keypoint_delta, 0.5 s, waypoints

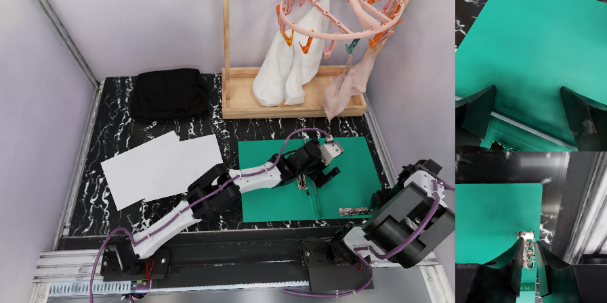R 471 862 248, 18 98 -2, 4 -3 -100, 18. L 332 878 416, 82 44 36, 41 -1 -91, 91. Camera 899, -1 88 48, 100 1 0

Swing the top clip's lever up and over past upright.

R499496499487501500488503509 L499513500501505497495505504
